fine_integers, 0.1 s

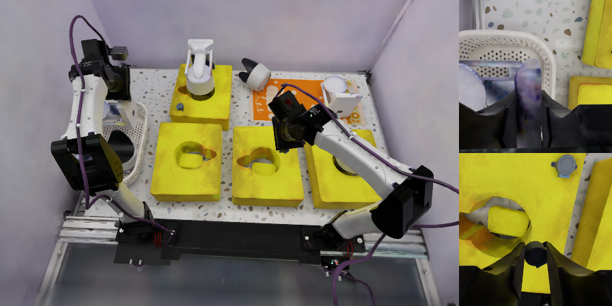R 261 -134 169, 48 3 -88, 17 -98 5, 27. L 405 403 207, 59 8 -81, 5 -100 -6, 24. Camera -165 18 893, 47 3 -88, 4 -100 -1
26069,-13373,16905,30185,2727,7820,2686,40530,40296,20732,-29188,-486,-9493,2381

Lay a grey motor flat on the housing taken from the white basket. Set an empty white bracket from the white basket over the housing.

25562,-16170,20093,30445,2745,8084,0,40906,40097,22119,-29241,-489,-9419,40
